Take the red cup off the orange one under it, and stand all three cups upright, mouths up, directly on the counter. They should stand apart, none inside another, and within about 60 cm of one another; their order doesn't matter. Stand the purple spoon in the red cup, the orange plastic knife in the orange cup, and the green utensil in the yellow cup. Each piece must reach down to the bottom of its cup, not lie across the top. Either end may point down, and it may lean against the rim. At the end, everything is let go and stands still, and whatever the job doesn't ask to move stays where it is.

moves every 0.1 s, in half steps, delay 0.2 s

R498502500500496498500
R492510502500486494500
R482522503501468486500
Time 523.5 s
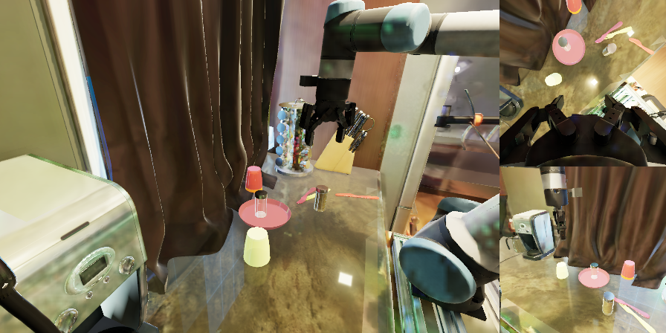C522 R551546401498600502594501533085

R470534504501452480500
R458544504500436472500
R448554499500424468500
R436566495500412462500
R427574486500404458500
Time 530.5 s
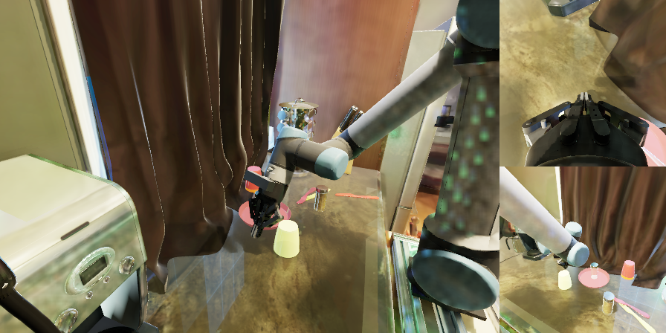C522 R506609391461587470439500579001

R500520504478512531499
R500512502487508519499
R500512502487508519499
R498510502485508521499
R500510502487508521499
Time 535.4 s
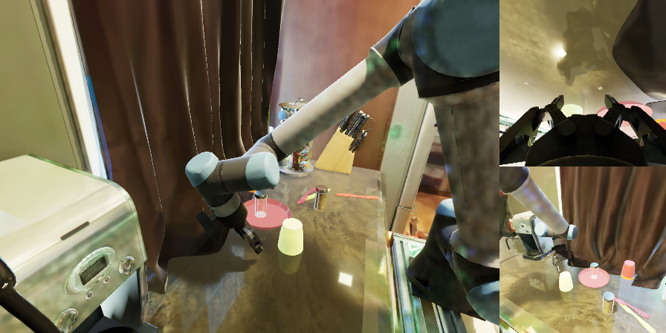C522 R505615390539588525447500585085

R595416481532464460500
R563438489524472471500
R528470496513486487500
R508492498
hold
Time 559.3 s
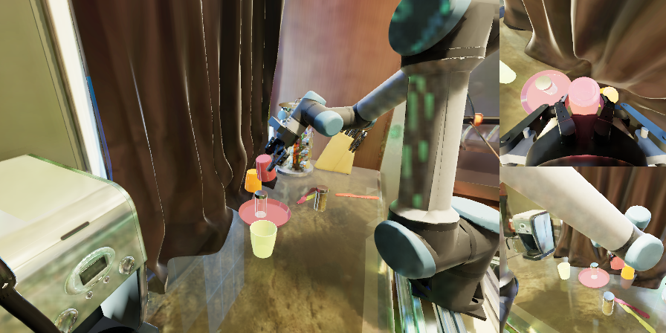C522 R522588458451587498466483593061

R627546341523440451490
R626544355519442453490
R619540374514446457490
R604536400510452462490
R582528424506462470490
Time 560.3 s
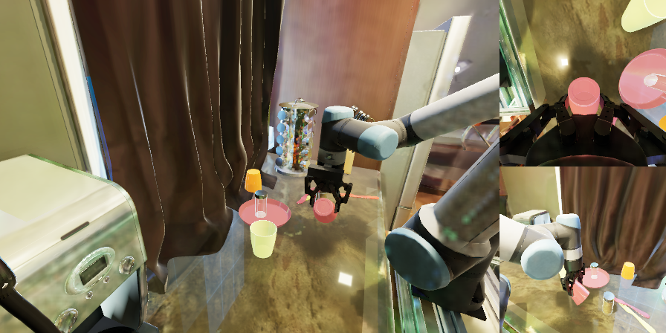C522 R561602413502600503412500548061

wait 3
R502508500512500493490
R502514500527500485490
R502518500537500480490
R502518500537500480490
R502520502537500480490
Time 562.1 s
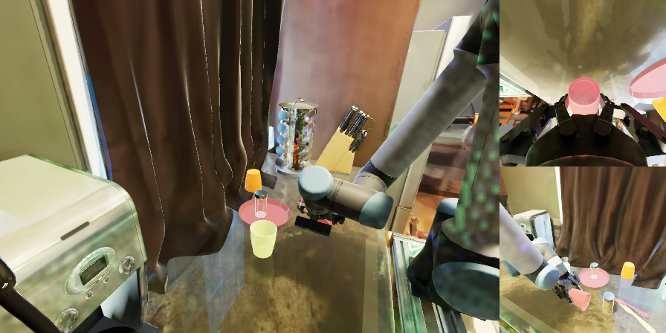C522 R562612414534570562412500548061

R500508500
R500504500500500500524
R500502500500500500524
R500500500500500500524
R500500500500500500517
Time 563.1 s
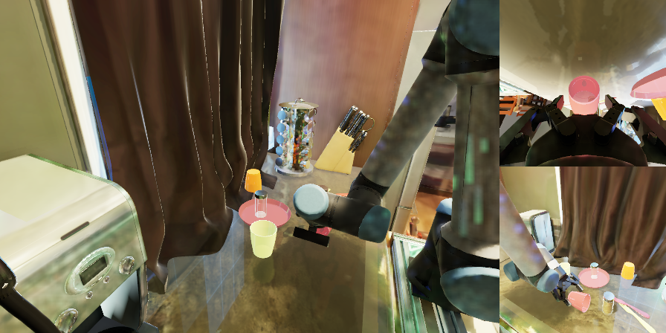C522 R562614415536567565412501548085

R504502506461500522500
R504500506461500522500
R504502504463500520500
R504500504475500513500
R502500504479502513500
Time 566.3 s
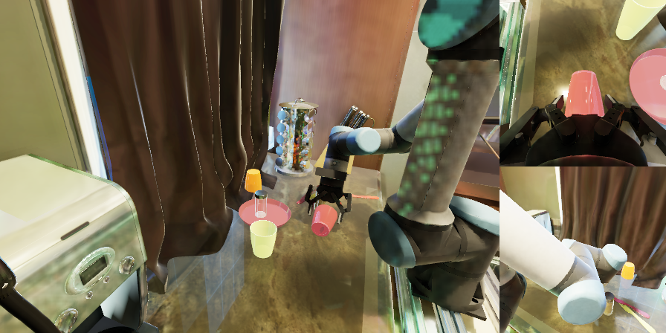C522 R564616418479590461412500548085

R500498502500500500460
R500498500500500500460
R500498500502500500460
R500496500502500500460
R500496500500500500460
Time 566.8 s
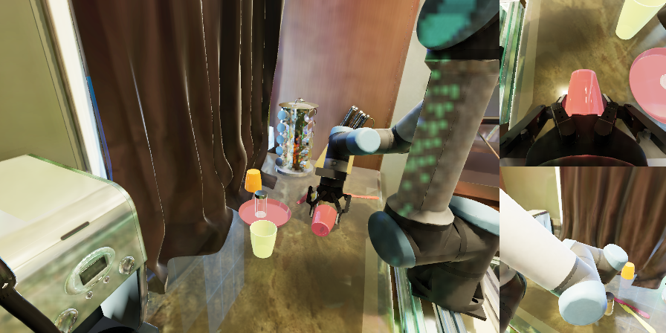C522 R564616418479590461412500548069

R500486498515500491490
R500478498529500484490
R498472496539500478490
R498474494539500478490
R498476494539500478490
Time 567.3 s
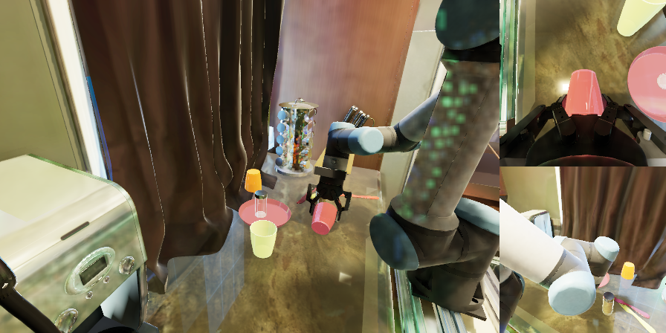C522 R564613418485595472412500548069

R498478494539500478490
R498484494537500478490
R498488494539500478490
R498492494539500478490
R498492494539500480490
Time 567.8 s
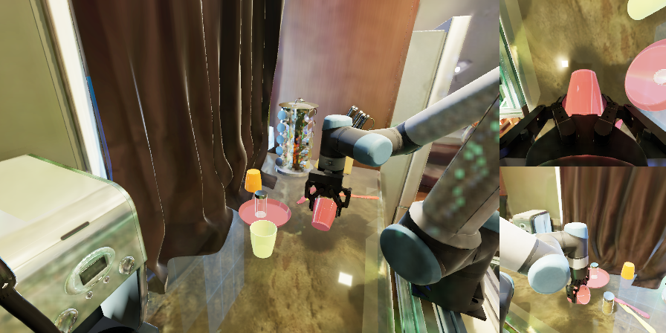C522 R563608417504600506412500548069

R498492492537500478490
R500494492537500478490
R498498492539500478490
R500500494539500478490
R498504494539500478490
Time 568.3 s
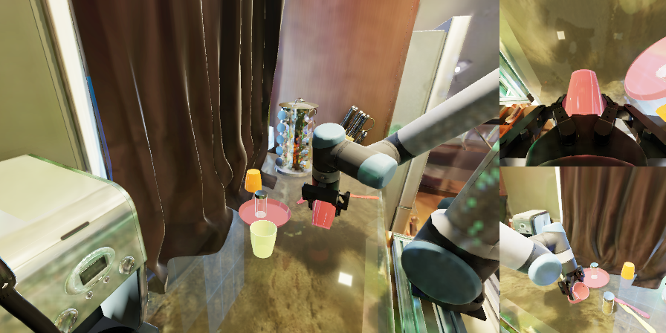C522 R563606416520591537413500548069

R500506494537500478490
R500510492537500478490
R500512492537500478490
R498514492539500478490
R498516494539498478490
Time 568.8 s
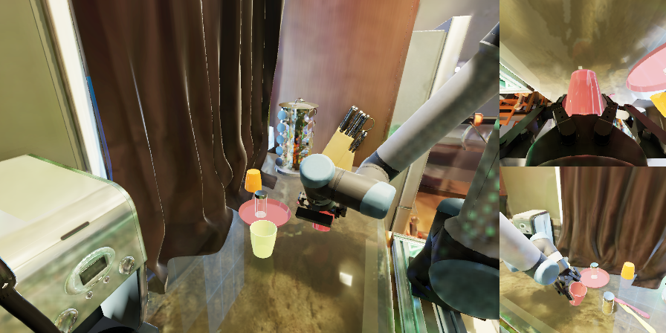C522 R562607415535570562413500549069

R498514496525498485490
R500512498510500495490
R500506500500500500516
R500502500500500500516
R500500500500500500516
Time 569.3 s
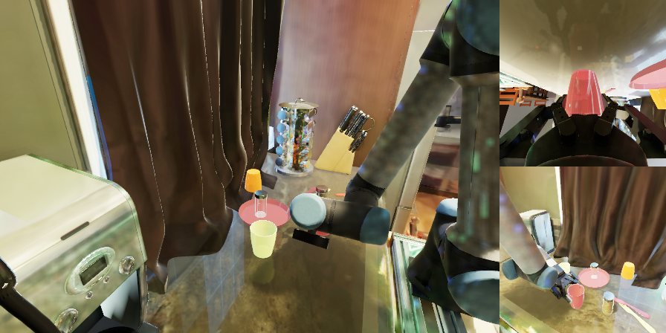C522 R562610415540555573412500548069

R500500500500500500510
hold
hold
R497494490
R491488481
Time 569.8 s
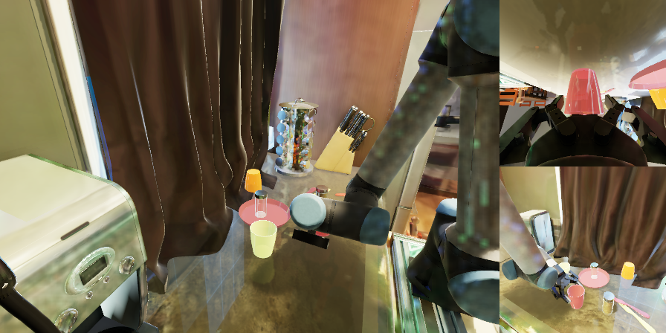C522 R562610415540555573412500548085

R485482475
R483482477
R485480477
R485480477
R485478477
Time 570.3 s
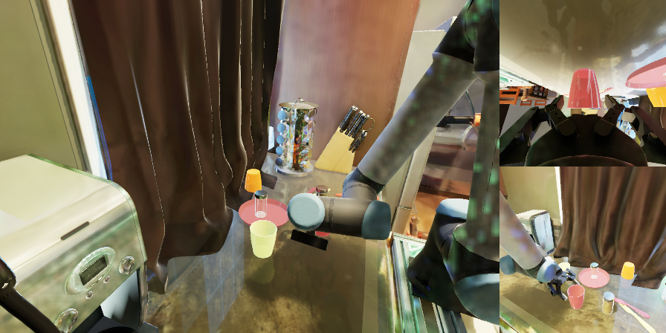C522 R560607410541555573412500548085

R485478477
R485476479
R485476479
R485476479
R491484485
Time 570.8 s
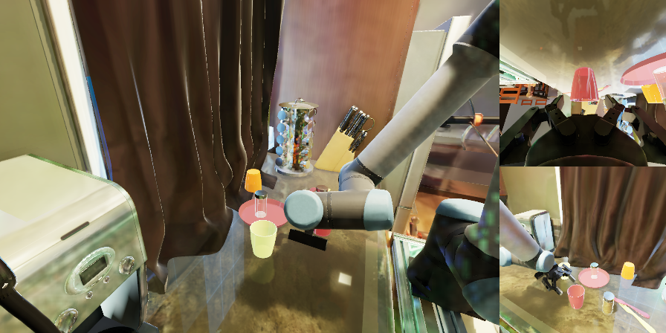C522 R557602405541555573412500548085

R494492494
hold
hold
R498498506496502500500
R495498522486508497500
R492496544472516496500
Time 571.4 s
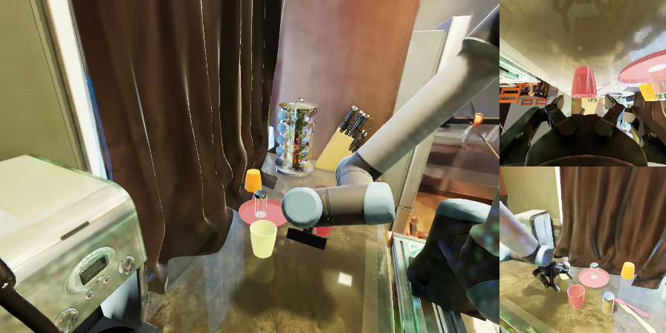C522 R556600403540555573412500548085

R490492566458524500500
R491482586448526505500
R494470602443526511500
R500456610445522517500
R506446612449520523500
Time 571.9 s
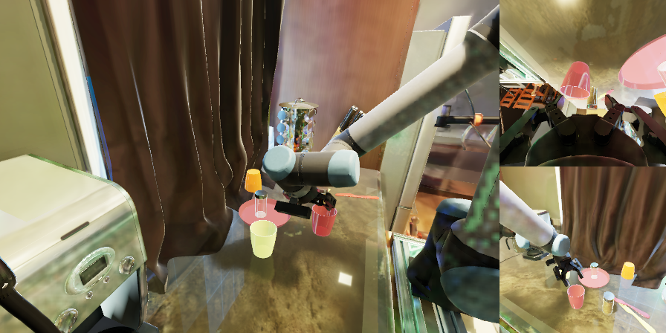C522 R554597419549576543421518559085

R514438609456516528500
R519438597466512530500
R520446577479508525500
R513464549487504517500
R507484522496502508500
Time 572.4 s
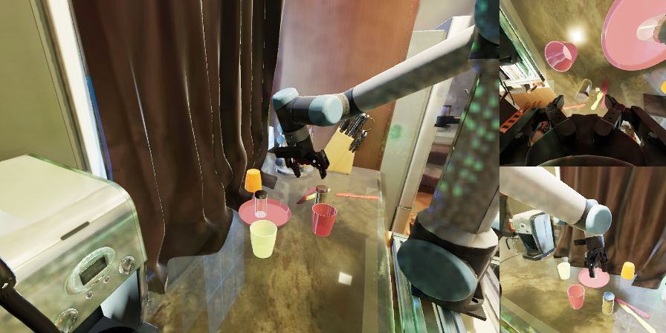C522 R556584442535593510424522562085

R502494506
hold
hold
hold
hold
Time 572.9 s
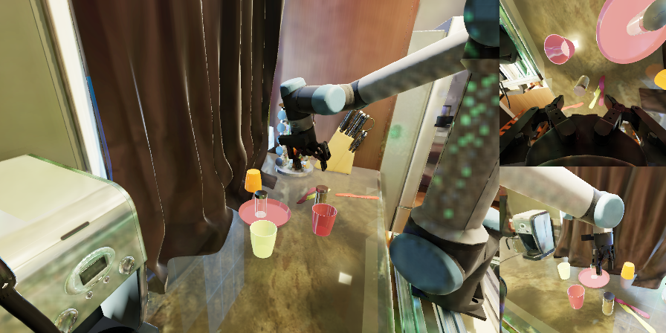C522 R557582445532595508424520562085

R503514522496500504500
R511552583489502517500
R534596654484504535500
R561620700488506545500
R581616695493504546500
R571584638500502532500
R539542564501500516500
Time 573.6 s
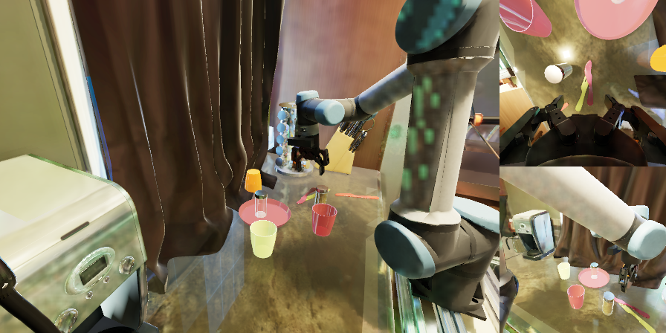C522 R564599472510599500423508563085

R511512517
hold
hold
hold
hold
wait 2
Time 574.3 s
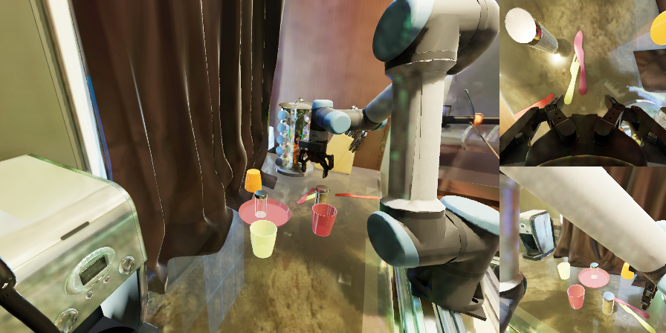C522 R571606485500600500422500563085

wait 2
R500512500500500500460
R500524500500500500460
R500534500500500500460
R500534500498500500471
R502530498498500500487
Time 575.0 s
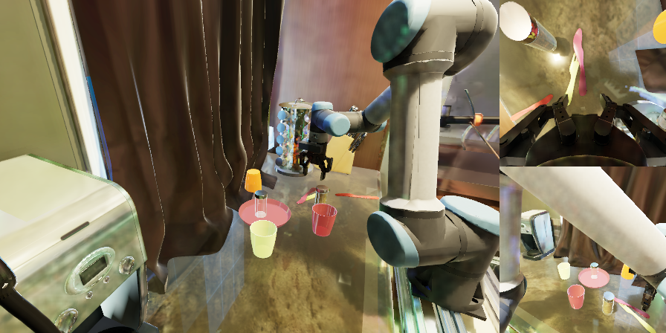C522 R571610486500600500422500563051

R502532498
R500532498
R500534496
R500530496
R500526496
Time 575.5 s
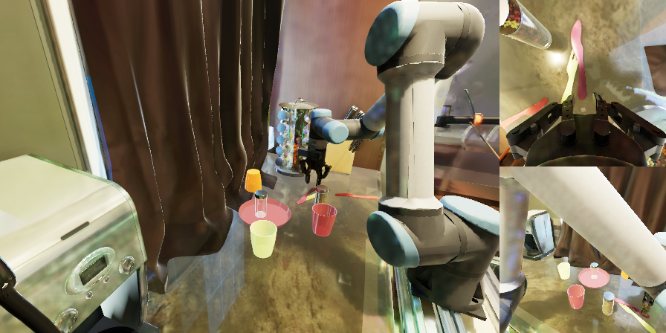C522 R571616486500600500422500563038

R500522496
R500516494
R500512494
R500508496500500500462
R498506496500500500462
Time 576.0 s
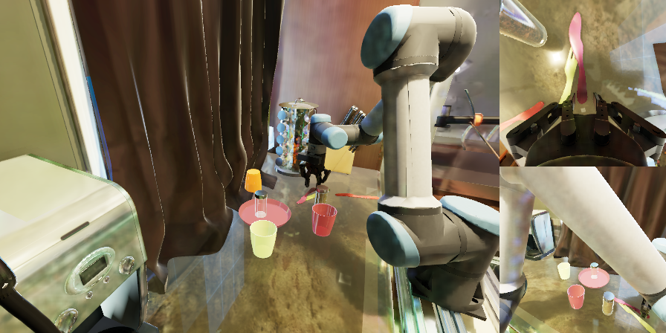C522 R572620486500600500422500563038

R498504496500500500465
R500504494500500500479
R501502490498500500484
R500504492
R500500500500500500500
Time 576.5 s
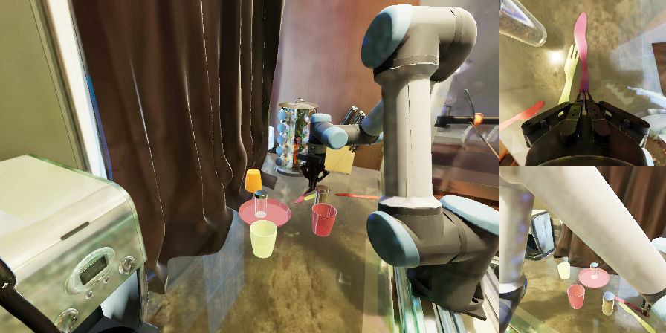C522 R571620486500600501422499563001

R500500500
R500496502
hold
hold
hold
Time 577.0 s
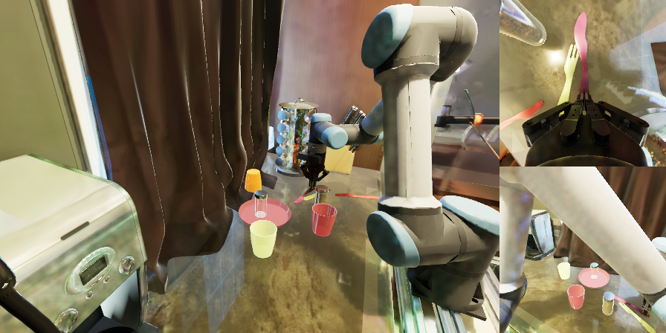C522 R572620487500600501422499563001

R500486496
R500474494
R500466494
R498466496498500500499
R498466496
R498476498
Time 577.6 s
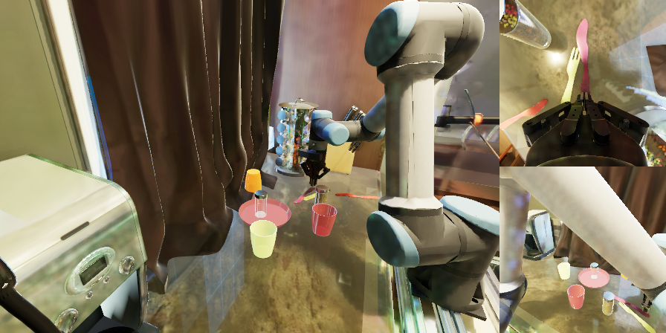C522 R572615485500600500422500563001

R498488500
R498496502
R498496500
R498496500
hold
hold
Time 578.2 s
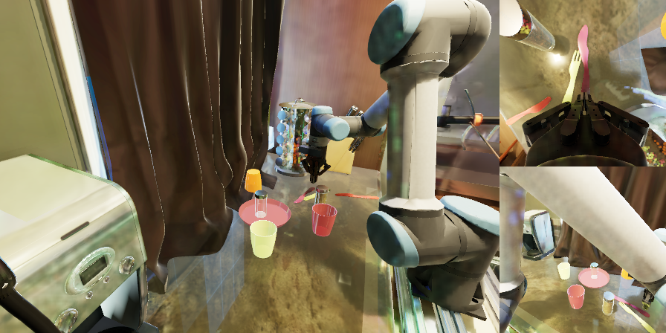C522 R572612485500600500422500563001

hold
R498506502500502498534
R498512504500504498534
R498518506500506500532
R500516504500504500519
R500516502500502500507
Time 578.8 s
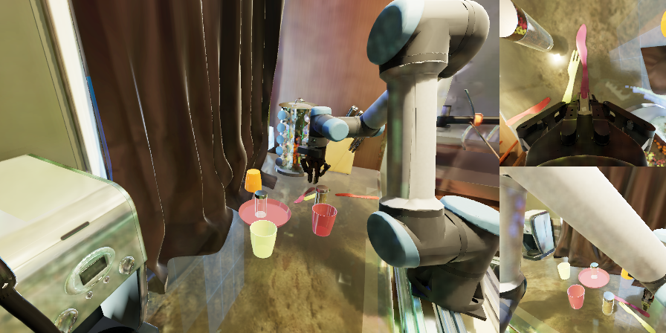C522 R571613486500600500424500565028

R502516498
R502518498
R502518496
R502516496
R502516496
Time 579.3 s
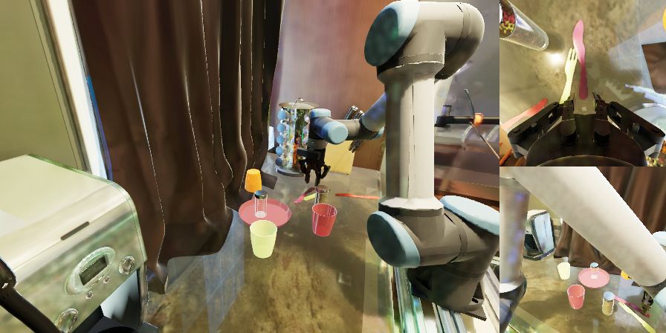C522 R571615486500600501424500565035

R502516496
R502516496
R502516494
R502514494
R502514494
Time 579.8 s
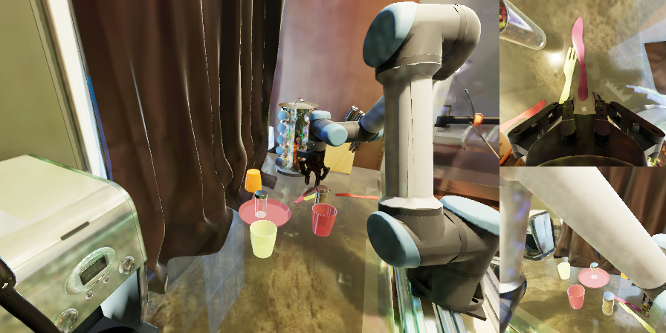C522 R571617487500600501424499565035

R502514496
R502514496
R502512494
R502512494
R502514494
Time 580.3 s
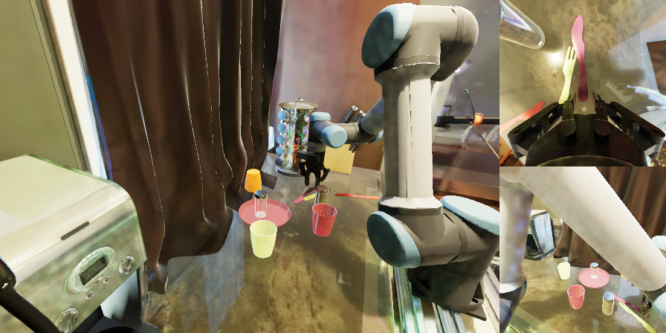C522 R571619487500600501424499565035

R502514496
R502514496
R502512496
R502512496
R502512494
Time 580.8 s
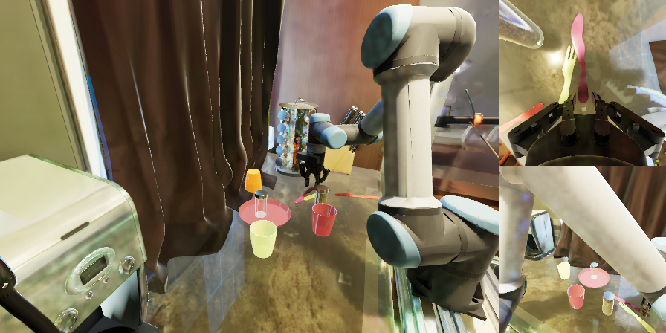C522 R571620487500600501424499565035

R502510494
R502508494
R502508496
R502508496
R502504496
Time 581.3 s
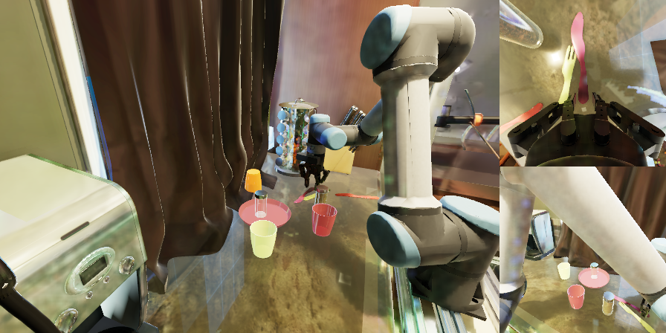C522 R571621486500600501424500565035

R500502498
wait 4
R502500502
hold
R502500504500500500465
R500500502500500500465
R500500502500500500468
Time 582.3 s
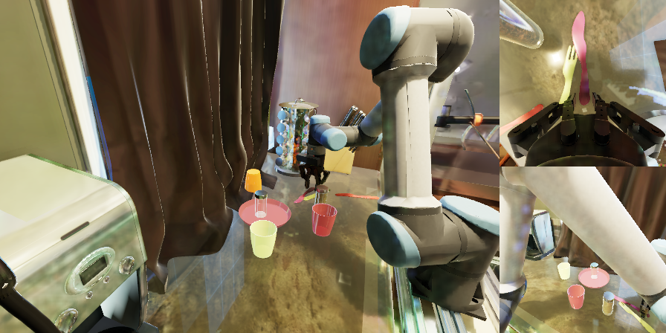C522 R571621486500600500424500565033

R500502500500500500479
R500502500500500500478
R500500500500500500478
R500488500
R500476500
R500466500
R500464502
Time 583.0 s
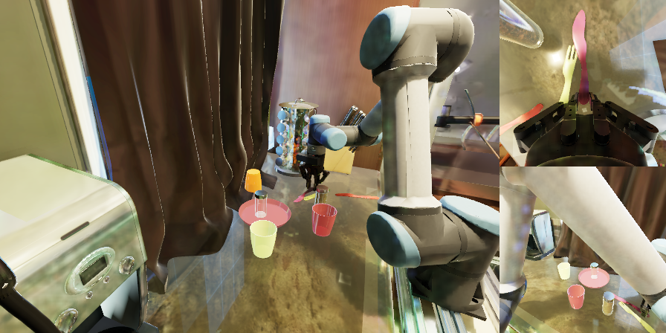C522 R571620486500600500424500565022

R500464502
R500462504
R500472504
R500484504
R500492502
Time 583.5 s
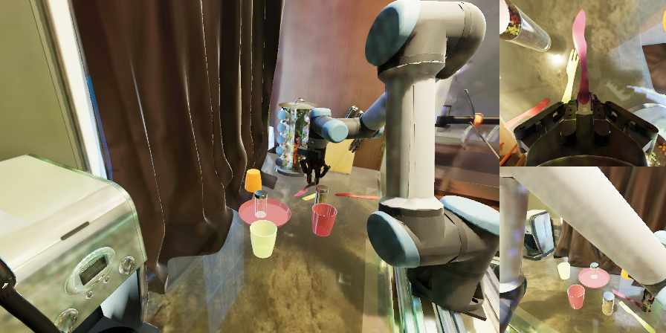C522 R571614486500600499424501565022

R500494502
R500494502
R500494502
R500496502
hold
hold
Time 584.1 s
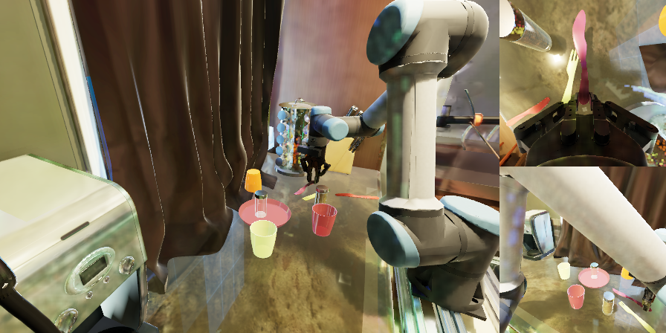C522 R571612486500600500424500565022

hold
R496490496502498496490
R483468481511488487490
R466436460523476473490
R451404439536468464490
R444376425546464458490
R445360413552464459490
